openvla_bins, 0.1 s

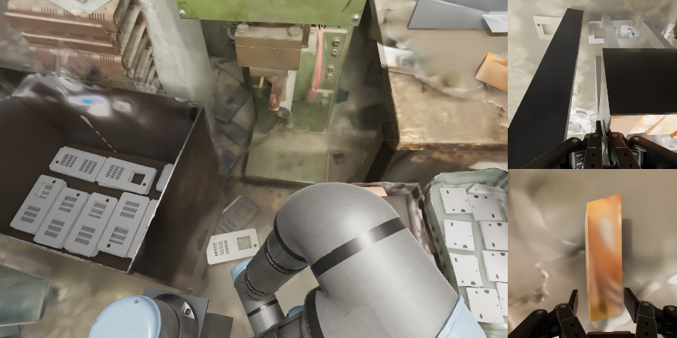R 812 -283 895, 0 41 91, 65 -69 31, 62. L 306 400 740, 70 34 63, 1 -88 47, 6. Camera 762, -7 -46 -88

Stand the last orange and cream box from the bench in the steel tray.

128 128 128 128 128 128 62 128 128 128 128 128 128 0
